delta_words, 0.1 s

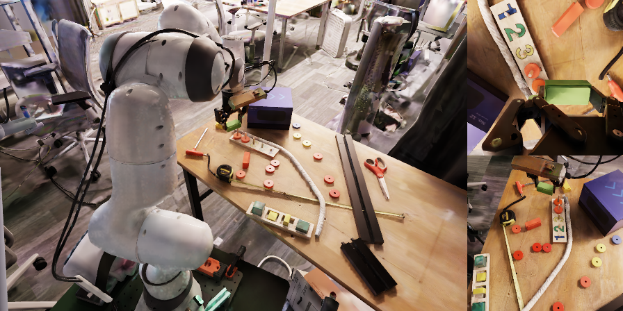R -12 664 892, 0 100 1, -83 1 -56, 64. Camera 781, -1 68 73, 100 1 0

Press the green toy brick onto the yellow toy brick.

R left 21 down 9 away 75 tipnear 1 cw 23 close 41
